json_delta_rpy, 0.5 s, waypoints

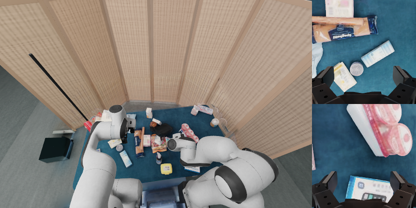R 314 -216 116, 27 -46 -84, -3 -88 47, 77. L 328 248 316, -3 0 -100, -100 0 3, 85. Camera -69 52 1166, 63 -3 -77, -4 -100 0

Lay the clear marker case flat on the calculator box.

{"right": {"position": {"x": -27.2, "y": 82.4, "z": -31.5}, "rotation": {"roll": -5.0, "pitch": 3.6, "yaw": 28.6}, "grip": 0.90}}
